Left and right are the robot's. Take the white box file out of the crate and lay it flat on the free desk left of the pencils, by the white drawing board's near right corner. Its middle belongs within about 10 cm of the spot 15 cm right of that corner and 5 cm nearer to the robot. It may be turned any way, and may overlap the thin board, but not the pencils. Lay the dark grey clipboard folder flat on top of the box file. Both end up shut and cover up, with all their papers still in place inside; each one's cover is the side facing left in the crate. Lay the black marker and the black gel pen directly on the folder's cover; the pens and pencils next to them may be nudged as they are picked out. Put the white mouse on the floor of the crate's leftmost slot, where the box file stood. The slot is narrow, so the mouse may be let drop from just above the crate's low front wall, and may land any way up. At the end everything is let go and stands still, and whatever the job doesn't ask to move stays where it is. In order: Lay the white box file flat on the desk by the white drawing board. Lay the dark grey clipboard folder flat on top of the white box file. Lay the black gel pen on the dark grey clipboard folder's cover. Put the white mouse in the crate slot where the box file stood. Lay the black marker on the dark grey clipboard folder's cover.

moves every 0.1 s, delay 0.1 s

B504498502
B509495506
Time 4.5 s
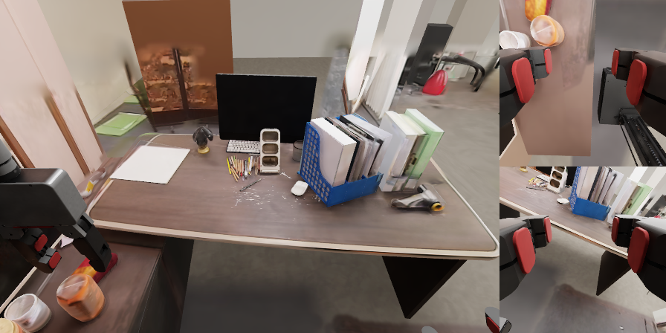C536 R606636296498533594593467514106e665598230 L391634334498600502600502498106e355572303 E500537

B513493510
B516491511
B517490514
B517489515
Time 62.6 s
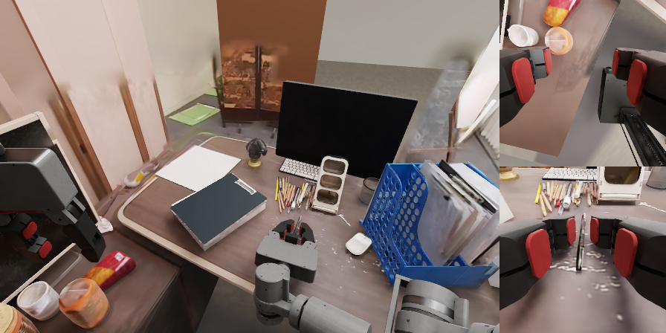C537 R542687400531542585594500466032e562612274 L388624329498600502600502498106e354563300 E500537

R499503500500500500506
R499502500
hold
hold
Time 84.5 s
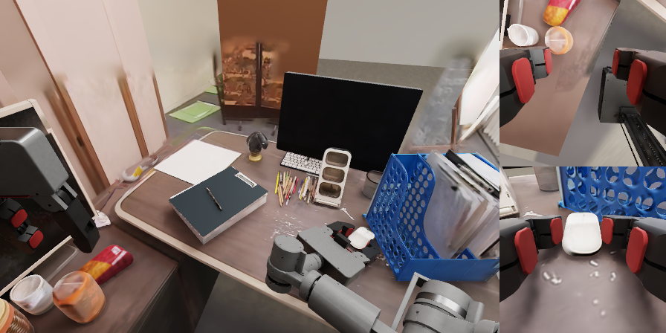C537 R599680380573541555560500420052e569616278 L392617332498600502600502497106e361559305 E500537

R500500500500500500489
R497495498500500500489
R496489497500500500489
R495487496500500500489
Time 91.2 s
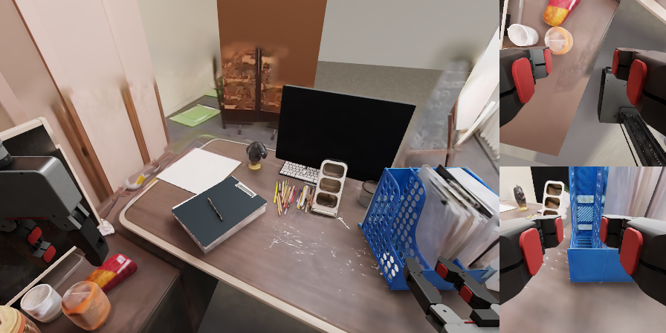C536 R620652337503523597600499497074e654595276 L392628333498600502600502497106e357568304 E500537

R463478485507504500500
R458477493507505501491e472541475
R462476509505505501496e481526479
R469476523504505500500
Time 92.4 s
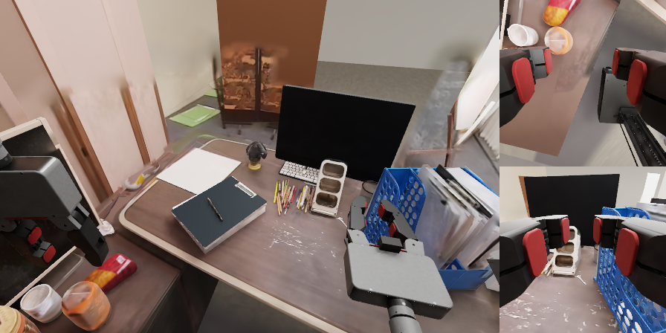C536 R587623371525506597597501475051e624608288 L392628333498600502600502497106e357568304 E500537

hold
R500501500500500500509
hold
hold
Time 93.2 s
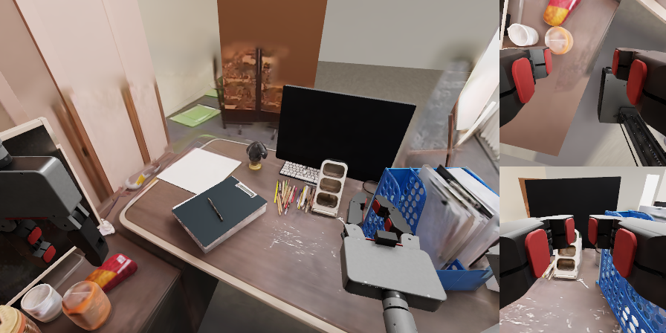C536 R587623372525506597597501475044e622608289 L392628333498600502600502497106e357568304 E500537

hold
hold
R500499500500500500510
hold
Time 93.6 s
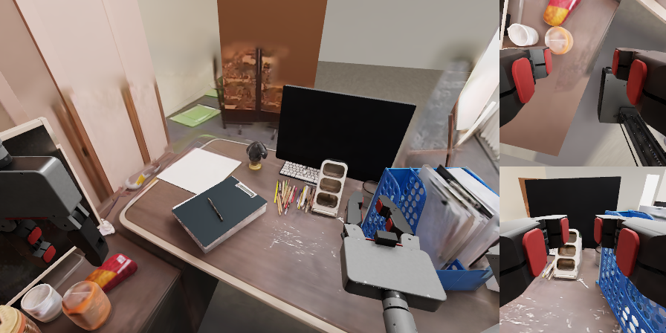C536 R587623372525506597597501475048e622608289 L392628333498600502600502497106e357568304 E500537

R500500500500500500505
R500500500500500500508
hold
R500499500500500500509
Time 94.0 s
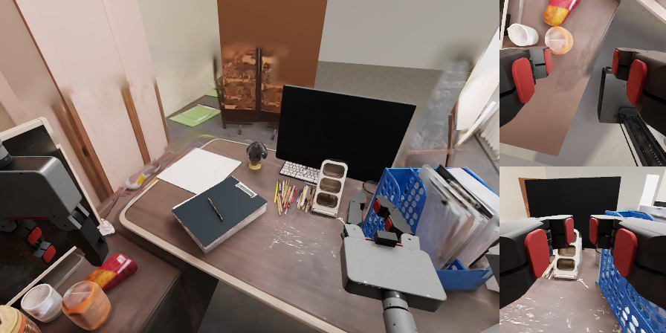C536 R587623372525506597597501475044e622608289 L392628333498600502600502497106e357568304 E500537

R500499500500500500506
hold
R500500500500500500509
hold
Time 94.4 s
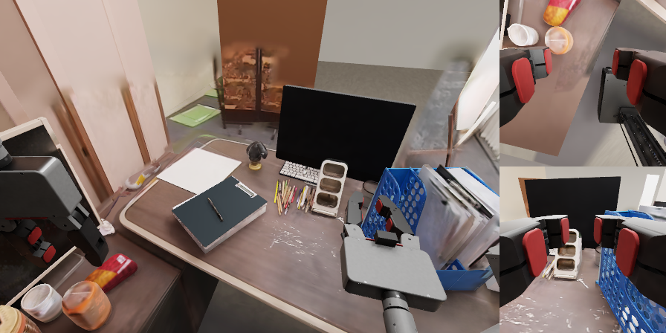C536 R587623372525506597597501475052e622608289 L392628333498600502600502497106e357568304 E500537

hold
R500500500500500500509
hold
hold
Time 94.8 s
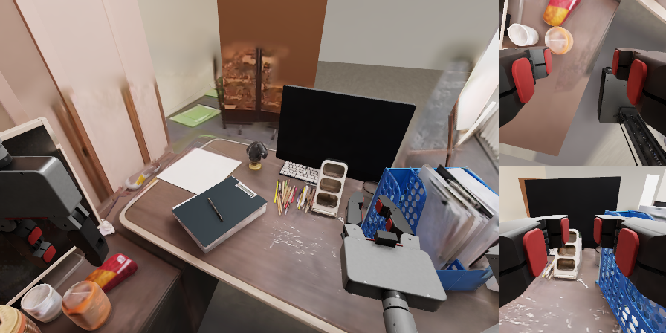C536 R587623372525506597597501475042e622608289 L392628333498600502600502497106e357568304 E500537

R500499500500500500511
hold
hold
R500500500500500500512
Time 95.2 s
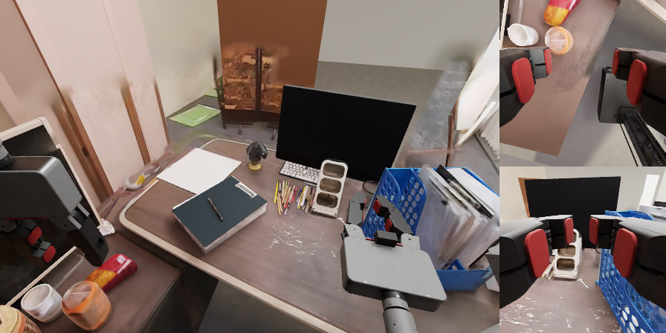C536 R587623372525506597597501475045e622608289 L392628333498600502600502497106e357568304 E500537

hold
hold
R500499500500500500509
hold
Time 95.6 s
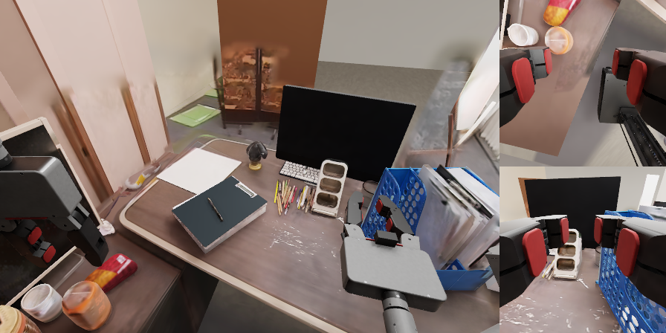C536 R587623372525506597597501475046e622608289 L392628333498600502600502497106e357568304 E500537

R500500500500500500508
hold
hold
R500499500500500500510
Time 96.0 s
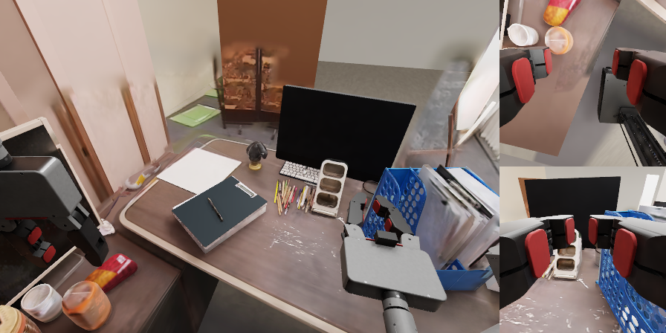C536 R587623372525506597597501475044e622608289 L392628333498600502600502497106e357568304 E500537

hold
hold
R500500500500500500513
hold
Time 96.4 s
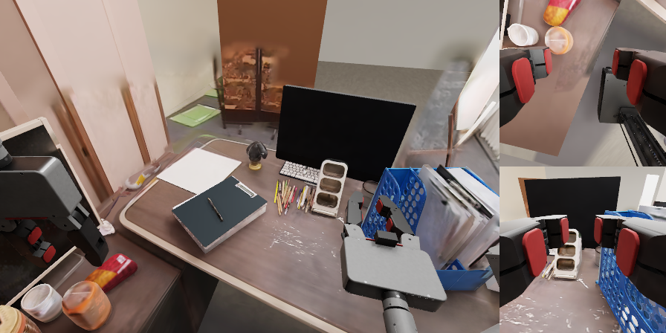C536 R587623372525506597597501475052e622608289 L392628333498600502600502497106e357568304 E500537

hold
R500500500500500500514
hold
hold
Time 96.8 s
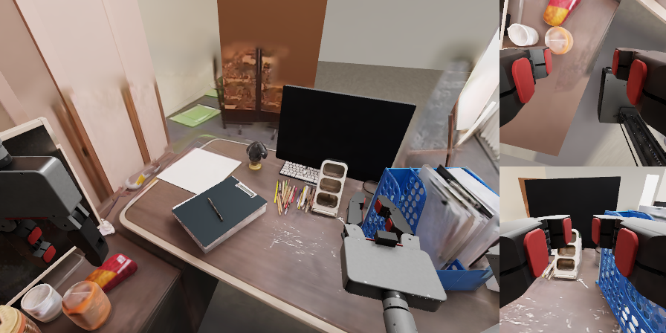C536 R587623372525506597597501475044e622608289 L392628333498600502600502497106e357568304 E500537

R500499500500500500508
hold
R500500500500500500507
R500500500500500500505
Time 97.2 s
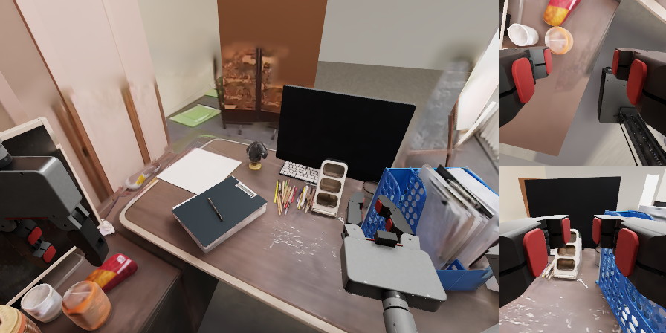C536 R587623372525506597597501475050e622608289 L392628333498600502600502497106e357568304 E500537

hold
R500499500500500500509
hold
hold
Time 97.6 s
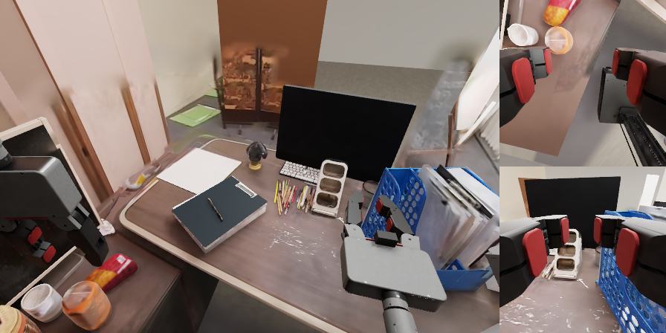C536 R587623372525506597597501475043e622608289 L392628333498600502600502497106e357568304 E500537

R500500500500500500508
hold
hold
R500500500500500500514
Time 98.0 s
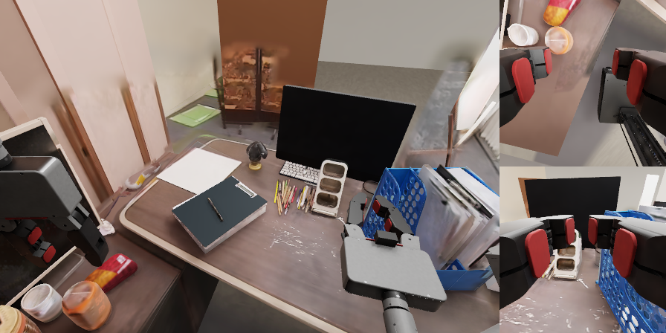C536 R587623372525506597597501475043e622608289 L392628333498600502600502497106e357568304 E500537

hold
hold
R500499500500500500514
hold
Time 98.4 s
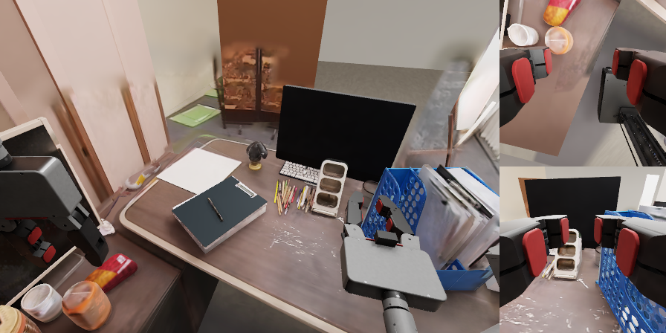C536 R587623372525506597597501475048e622608289 L392628333498600502600502497106e357568304 E500537

hold
R500500500500500500509
hold
R500500500500500500507
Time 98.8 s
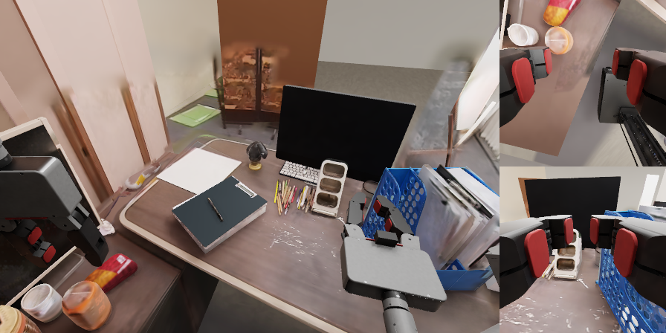C536 R587623372525506597597501475043e622608289 L392628333498600502600502497106e357568304 E500537

R500500500500500500505
hold
R500499500500500500510
hold
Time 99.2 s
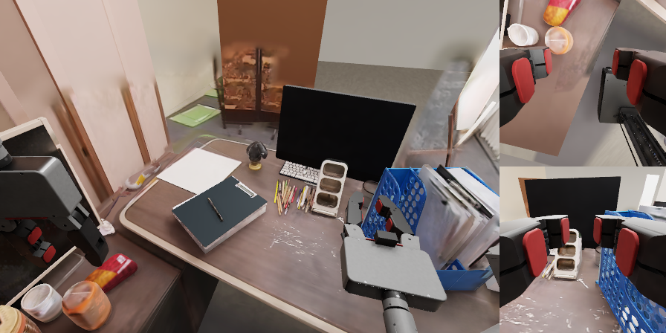C536 R587623372525506597597501475052e622608289 L392628333498600502600502497106e357568304 E500537

hold
R500500500500500500509
hold
hold
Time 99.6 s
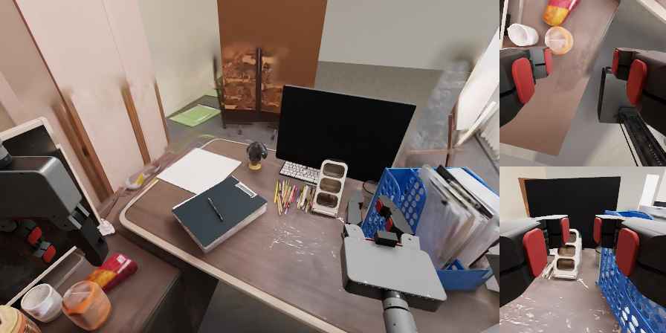C536 R587623372525506597597501475043e622608289 L392628333498600502600502497106e357568304 E500537

R500500500500500500511
hold
hold
R500499500500500500515
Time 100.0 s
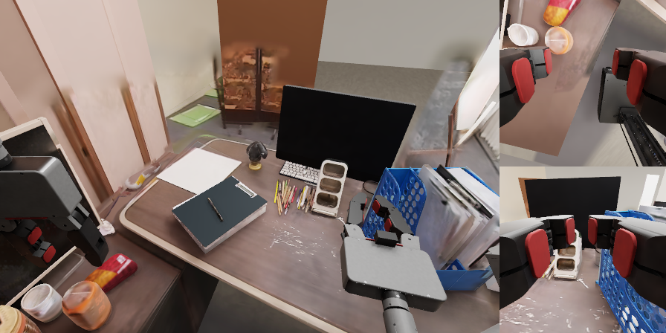C536 R587623372525506597597501475043e622608289 L392628333498600502600502497106e357568304 E500537

hold
hold
R501500500500500500513
hold
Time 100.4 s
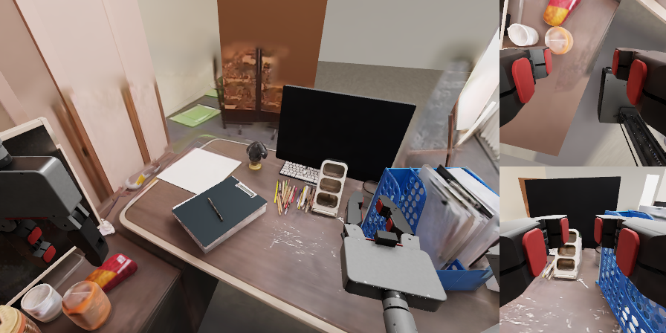C536 R587623372525506597597501475047e622608289 L392628333498600502600502497106e357568304 E500537

R500499500500500500506
R500499500500500500506
hold
R500500500500500500511
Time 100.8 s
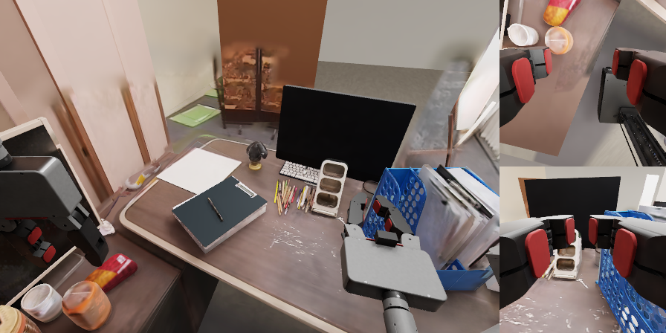C536 R587623372525506597597501475043e622608289 L392628333498600502600502497106e357568304 E500537

R500500500500500500505
hold
R500499500500500500508
hold
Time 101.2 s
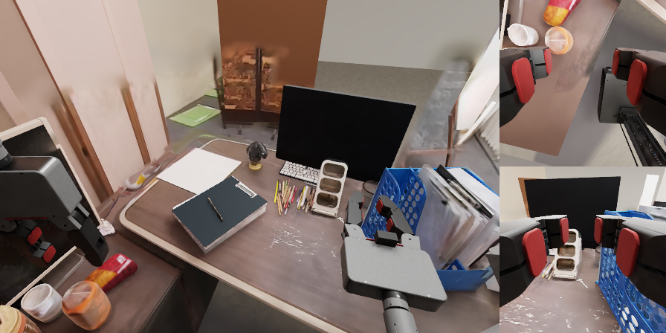C536 R587623372525506597597501475052e622608289 L392628333498600502600502497106e357568304 E500537

R500507500e500506500 L500507500e500507500
R500514500500500500515e500513500 L500514500e500514500
R499517499e500519502 L500517499e500517500
R500519500500500500505e500521502 L500518500e500518501
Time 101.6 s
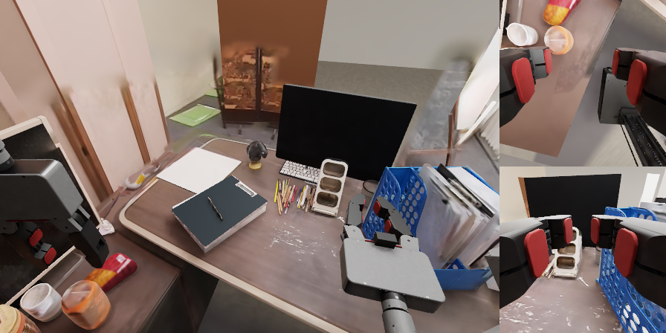C536 R587625372525506597597501475044e622609289 L391631333498600502600502497106e357570303 E500537

R501518500500500500506e501519501 L500518500e500518500
R500517500e501518501 L500518500e500518500
R500518500500500500510e500518500 L500518500e500518500
R500518500500500500506e500518500 L500518500e500518500
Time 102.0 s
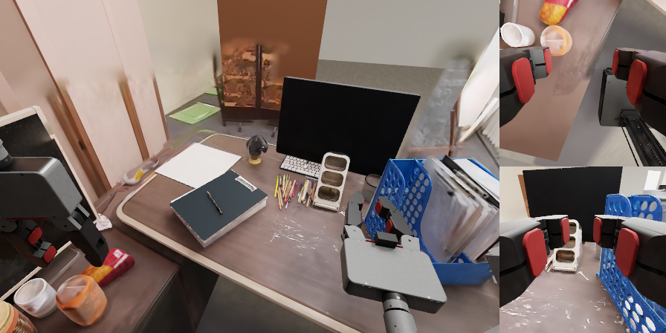C538 R586627371525506597597501475052e622612288 L391632331498600502600502498106e356572301 E500537

R499517500e500520502 L500518500e499517500
R500519500500500500508e500521502 L500519500e499519500
R500519500e500519501 L500518500e500519500
R500518500e500518500 L500518500e500518500
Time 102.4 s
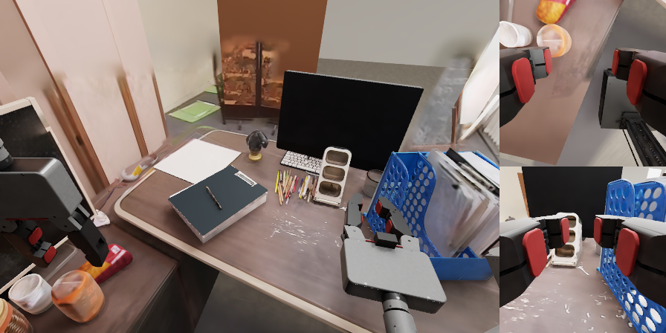C537 R586628373524506597597501475042e622612290 L391633333498600502600502498106e357572303 E500537

R500517500500500500510e500520502 L500518500e499518500
R500518500e500522502 L500519500e500519501
R500518500e500520501 L500518500e500519500
R500518500499500500509e500518501 L500518500e500518500
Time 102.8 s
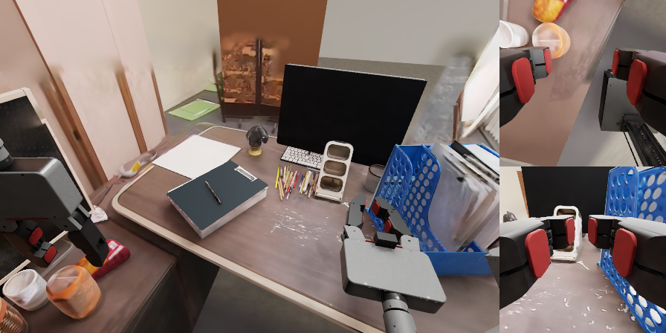C537 R582628376524506597597500476043e619612293 L388633335498600502600502498106e353572305 E500537

R500518500e501518501 L500518500e500518500
R500518500e500518500 L500518500e500518500
R500512499500500500515e500512500 L500512500e500512500
R500506499e500508502 L500506499e499506500
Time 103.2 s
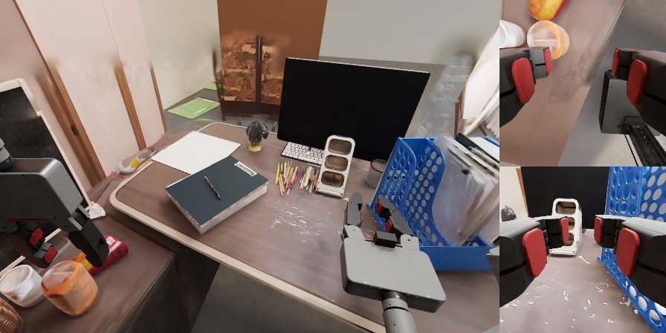C536 R586627375525507597597500475050e622611292 L391632335498600502600502498106e357571305 E500537

R500504500e500505501 L500504500e500504500
R500503500500500500513e500503500 L500503500e500503500
R500503500e500504501 L500503500e500503500
R500503500e500504501 L500503500e500503500
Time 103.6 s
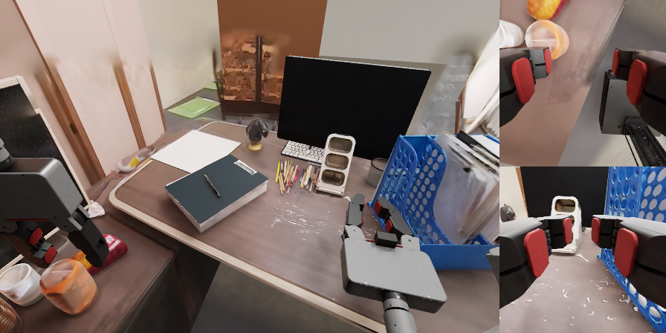C537 R587623373526507596597500474043e622607289 L391628334498600502600502497106e357567305 E500537

R500503500500500500508e500505502 L500503500e500503500
R500503500e500505502 L500503500e500503501
R500503500500500500506e500506502 L500503500e500503501
R500502500500500500506e500507503 L500503500e499503501
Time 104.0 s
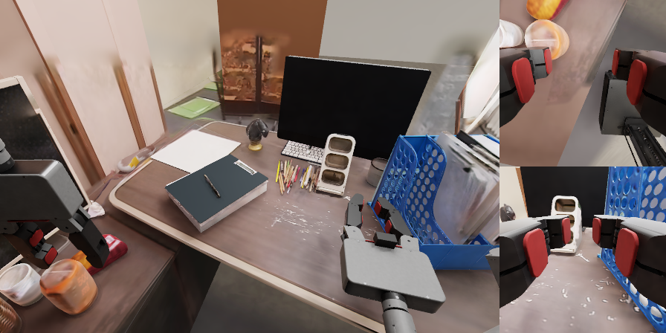C537 R587624373526507596597500474050e622608289 L391629334498600502600502497106e357568305 E500537

R500503500e500505502 L500504500e499504500
R500503500500500500510e500503501 L500503500e500503500
R500503500e500504501 L500503500e500503500
R500503500e500505501 L500503500e500503500
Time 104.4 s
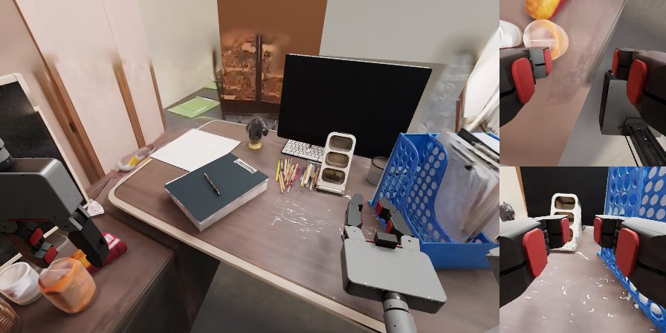C537 R587624373526507596597500474042e622607289 L391628334498600502600502497106e357568305 E500537

R500502500500500500515e500504502 L500502500e500502500
Re500504502 Le499501501
Re500504502 Le499501501
R500500500500500500513e500504503 Le500501501
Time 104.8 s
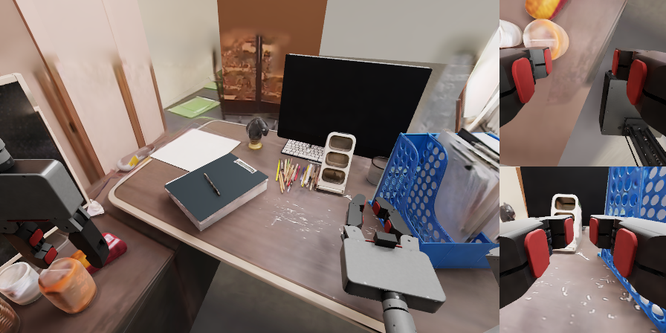C537 R587624373526507596597500474045e622607289 L391629334498600502600502497106e357568305 E500537

Re500503503 Le500501501
hold
R499501500500500500511
hold
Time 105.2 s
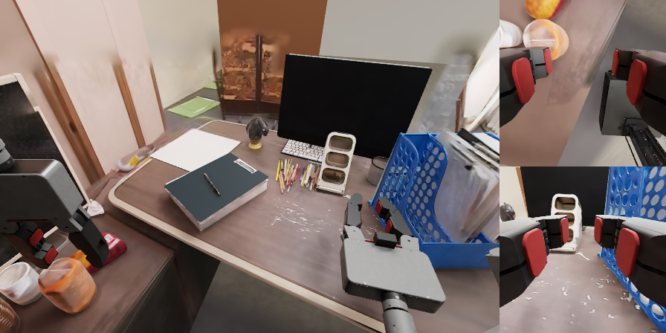C537 R587624373526507596597500474046e622607289 L391629334498600502600502497106e357568305 E500537

R500500500500500500507
R500500500500500500507
hold
R500501500500500500510
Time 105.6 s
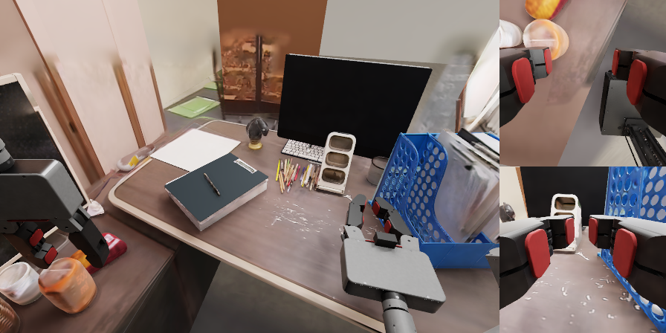C537 R587624373526507596597500474044e622607289 L391629334498600502600502497106e357568305 E500537

hold
hold
R500500500500500500511
hold
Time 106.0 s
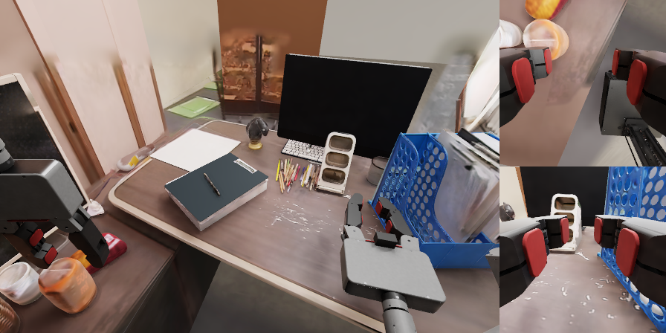C537 R587624373526507596597500474052e622607289 L391629334498600502600502497106e357568305 E500537

hold
R500501500500500500514
hold
hold
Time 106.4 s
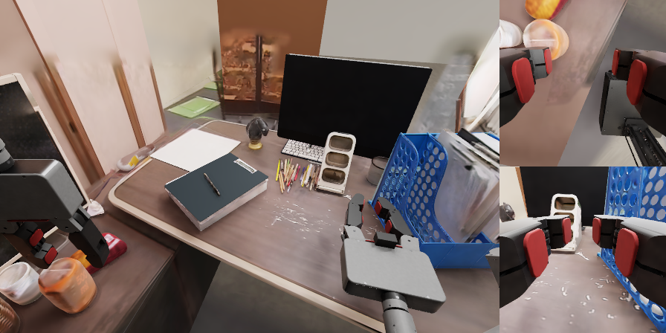C537 R587624373526507596597500474043e622607289 L391629334498600502600502497106e357568305 E500537

R500500500500500500512
hold
R500501500500500500505
R500501500500500500507
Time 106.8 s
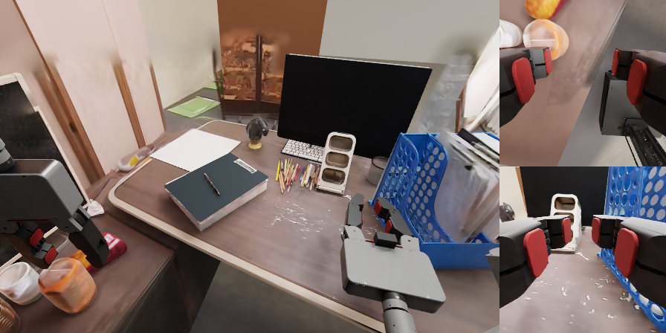C537 R587624373526507596597500474049e622607289 L391629334498600502600502497106e357568305 E500537

hold
R500500500500500500509
hold
hold
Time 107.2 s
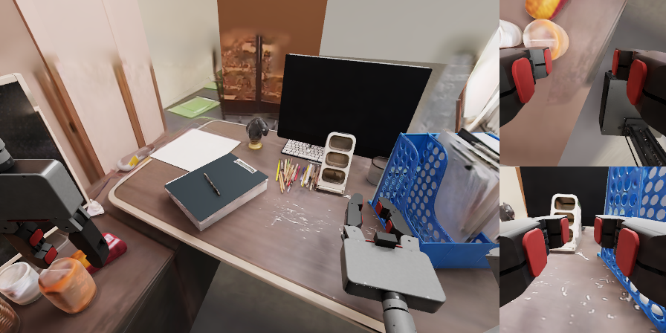C537 R587624373526507596597500474044e622607289 L391629334498600502600502497106e357568305 E500537

R500501500500500500510
hold
hold
R500500500500500500514
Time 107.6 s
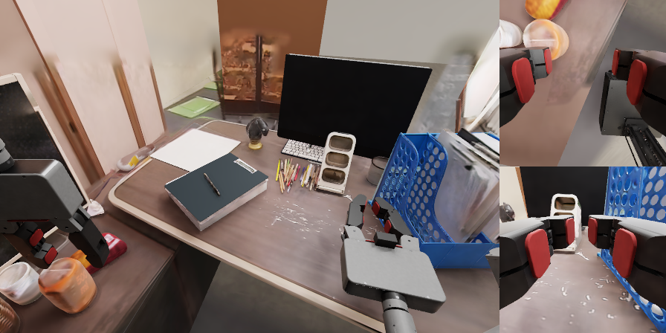C537 R587624373526507596597500474043e622607289 L391629334498600502600502497106e357568305 E500537

hold
hold
R500501500500500500512
hold
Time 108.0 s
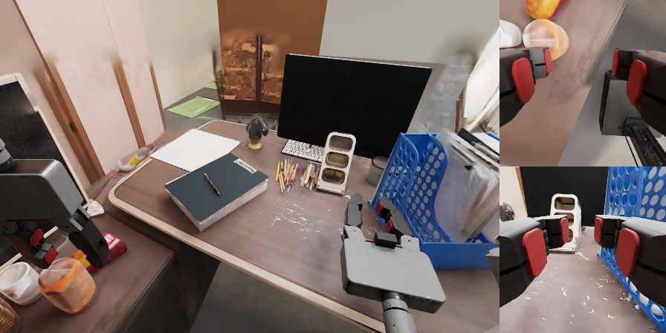C537 R587624373526507596597500474046e622607289 L391629334498600502600502497106e357568305 E500537

R500500500500500500508
hold
hold
R500501500500500500509
